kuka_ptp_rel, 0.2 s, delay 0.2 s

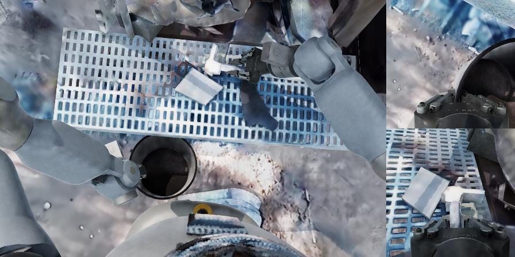R joints -24 59 -22 73 0 -13 -51, 535 -40 713, 19 60 -78, 98 -9 18, 21. L joints 172 54 -64 -103 -158 -33 -27, 225 215 559, 12 2 -99, 46 -89 4, 7. Camera 115 27 1706, 23 2 -97, 8 -100 0

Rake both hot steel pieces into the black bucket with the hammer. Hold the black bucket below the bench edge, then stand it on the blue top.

R: PTP_REL {A1 -0.07, A2 0.02, A3 0.00, A4 -0.01, A5 -0.04, A6 0.08, A7 0.05}
R: GRIP(0.2)
L: PTP_REL {A1 0.00, A2 -0.01, A3 0.07, A4 -0.01, A5 -0.01, A6 -0.03, A7 0.02}
L: GRIP(0.0)
